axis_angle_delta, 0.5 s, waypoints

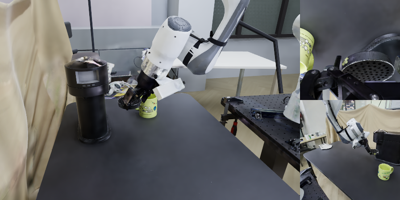R 652 -110 134, 35 -38 -86, 75 66 2, 82. Camera 719 602 460, -16 -90 -39, -98 17 0

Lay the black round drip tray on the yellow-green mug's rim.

position: -7.5 -12.2 0.4; rotation: 0.46 0.11 -0.88 1.5; gripper: 4.2
